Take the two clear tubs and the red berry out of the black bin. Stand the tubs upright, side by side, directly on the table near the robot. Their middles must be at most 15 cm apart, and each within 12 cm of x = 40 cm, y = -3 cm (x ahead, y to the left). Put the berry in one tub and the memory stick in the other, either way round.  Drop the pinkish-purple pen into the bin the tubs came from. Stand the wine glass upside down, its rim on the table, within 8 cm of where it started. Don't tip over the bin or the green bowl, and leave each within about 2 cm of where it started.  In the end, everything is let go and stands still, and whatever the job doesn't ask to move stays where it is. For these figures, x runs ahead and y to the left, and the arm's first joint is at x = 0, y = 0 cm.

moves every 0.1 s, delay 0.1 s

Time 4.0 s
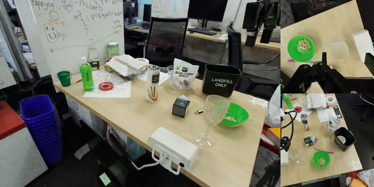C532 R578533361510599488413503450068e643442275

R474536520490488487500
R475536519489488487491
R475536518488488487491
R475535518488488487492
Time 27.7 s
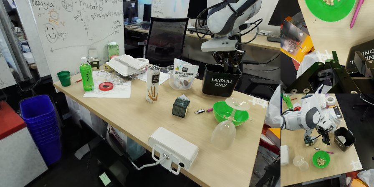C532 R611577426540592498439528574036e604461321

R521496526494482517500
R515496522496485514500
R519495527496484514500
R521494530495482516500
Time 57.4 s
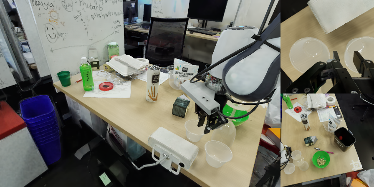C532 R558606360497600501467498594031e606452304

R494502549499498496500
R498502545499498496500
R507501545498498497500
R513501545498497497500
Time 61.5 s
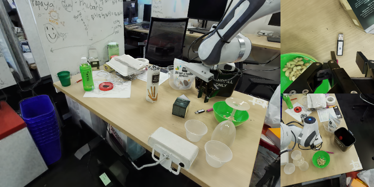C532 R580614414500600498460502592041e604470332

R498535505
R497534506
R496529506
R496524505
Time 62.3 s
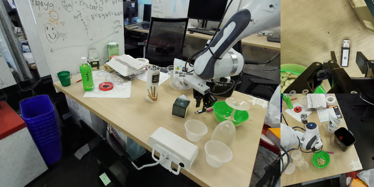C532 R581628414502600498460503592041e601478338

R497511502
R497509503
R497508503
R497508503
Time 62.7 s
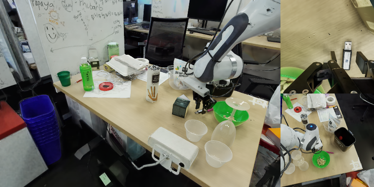C532 R581630414502600498460503592041e601480339

R497506503
R497504503
R497503503
R497502503
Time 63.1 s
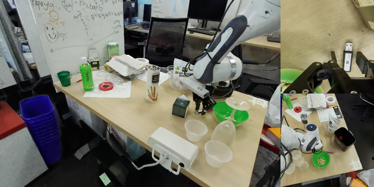C532 R581631414501600498460502592041e601480339

R498501502
hold
hold
hold
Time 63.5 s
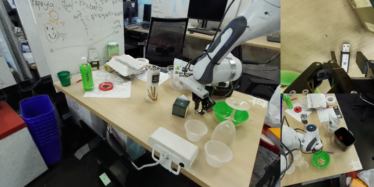C532 R580632415500600500460500592041e601481340

hold
hold
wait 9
R499499499500500500460
R499499499500500500460
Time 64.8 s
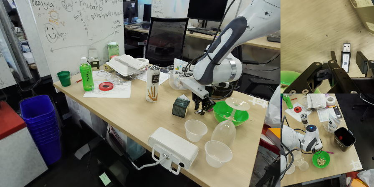C532 R580632415500600500460500592039e601481340

R499499499500500500461
R500499500500500500471
R500499500500500500481
R500499500500500500484
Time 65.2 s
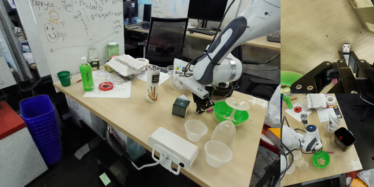C532 R580632415500600500460500592015e601481340

R500499500500500500484
R500499500500500500484
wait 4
R500492500
R500486499
R500468499
R501453498
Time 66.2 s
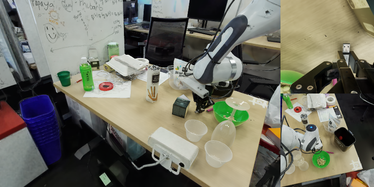C532 R579628416499600501460498592015e602477337

R500442492
R499437486
R493448474498501498490
R487461463498502497490
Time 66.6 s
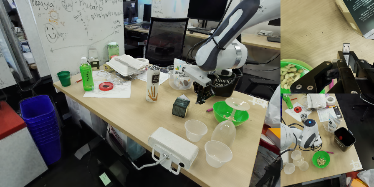C532 R577613415497600502459497591015e604470332

R488477463498503497490
R486488460498503496490
R485494459498503496490
R484496459499503496490
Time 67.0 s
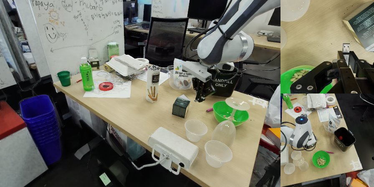C532 R570608402498600500460499592015e604463323

R489496471500503497490
R488495472501503497490
R486495472501503497490
R483494467501503497490
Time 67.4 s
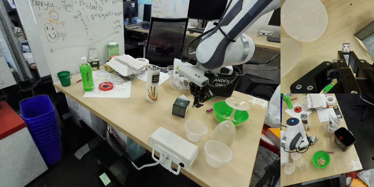C532 R565607393498600498461501592015e603461319

R487495475502503498490
R486495473502503498490
R486495471502503498490
R484495467502504498490
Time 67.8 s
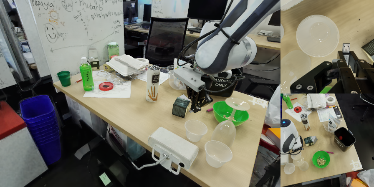C532 R559607384499600498462501592015e602458314

R486495461502504498490
R490495457502504498490
R496495462502503499490
R506496462502503499490
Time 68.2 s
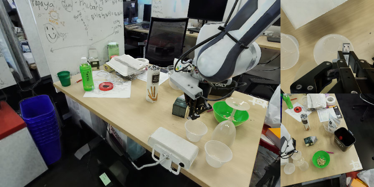C532 R554607371499600498463501593015e602456309

R513496462502503499490
R517496464502504499490
R521496463502504499490
R524495462502504499490
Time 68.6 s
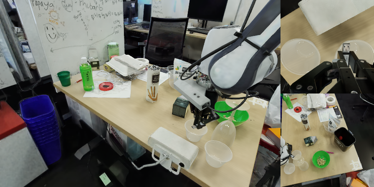C532 R557607359500600499465501594015e604453304

R527495462502503499490
R520495473501503500490
R520499474501503500490
R519504474502503500490
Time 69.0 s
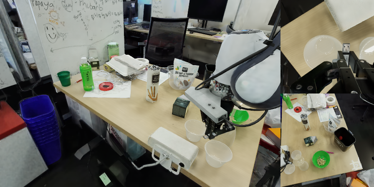C532 R565608347501600498466502594015e609450300

R515505479502503500490
R508514484501503500490
R501520492
R496524498
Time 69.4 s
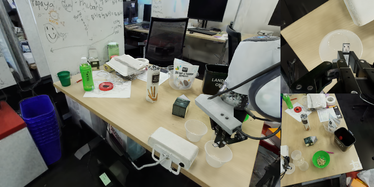C532 R569610341501600499468501595015e609449299

R496522504
R497523507
R496521508
R494520508
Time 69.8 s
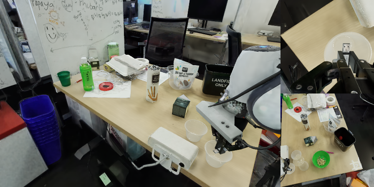C532 R570615340501600499469501595015e605452301

R493518509
R492518509
R491515509
R492515507
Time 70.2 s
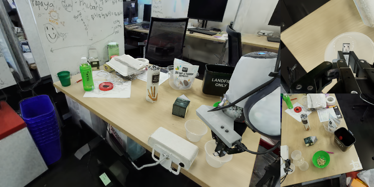C532 R571619340501600499469501595015e602454304

R493515506
R493513506
R493511507
R492509508
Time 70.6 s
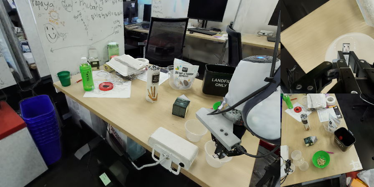C532 R571621340501600500468501595015e601455305

R491507508
R491506507
R491506507500500501514
R493506506500500501514
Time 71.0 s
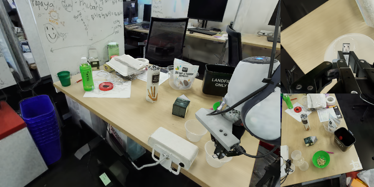C532 R570621340501600500469501595015e600456306

R495505505500500500514
R498504503500500500508
hold
hold
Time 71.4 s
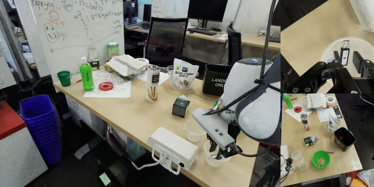C532 R569623342500600500469501595030e599457308

R501498499
R501497499
R501497499
R501497499
R501497499
R501497499
R501497499
R501497499
R501498498
R501498498
R501498498
R501499499
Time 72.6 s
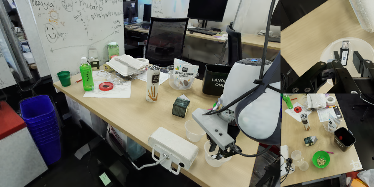C532 R569623342500600500468500595030e599457308

hold
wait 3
R500493499
R500486499
R500468501
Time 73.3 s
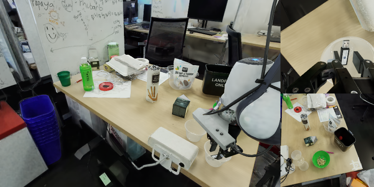C532 R569621342500600500468500595030e601455305

R500453502500501500500
R491449514500506501500
R483450524500511503500
R478462532500513504500
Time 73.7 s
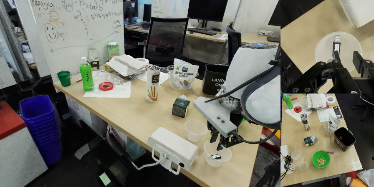C532 R566608347497600501473498596030e608450300

R476474538500514503500
R475483542500514502500
R481493532500511501500
R482495535500512501500
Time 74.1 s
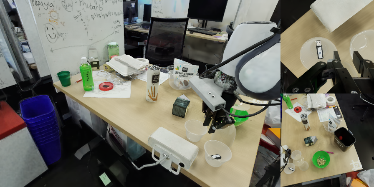C532 R560601356492600503482495598030e612448299

R482497539500513501500
R480497544500515501500
R483495550499516502509
R487495553499517502509
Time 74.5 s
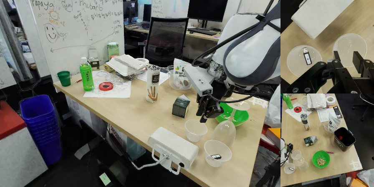C532 R556597366488599505493494600031e611449301

R491496551499516502507
R499495551498517502500
R505495550498517502500
R509495550498518503500
